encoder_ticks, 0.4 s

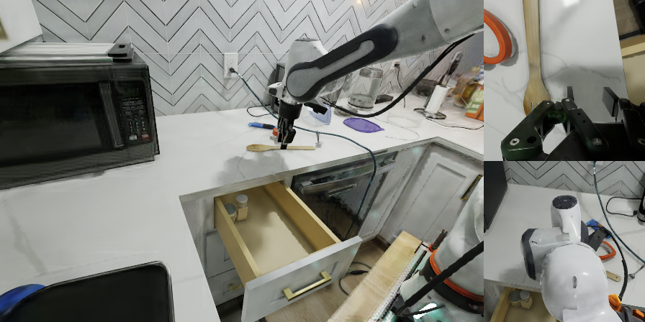R joints 11 3 -11 -123 -2 133 -57, 573 -8 79, 9 -5 -99, -84 53 -10, 44. Camera 87 610 477, 63 -56 -54, -63 -78 6
2175,2080,1918,647,2027,3556,1396,44

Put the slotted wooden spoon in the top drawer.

2126,2201,1903,816,2081,3459,1296,44
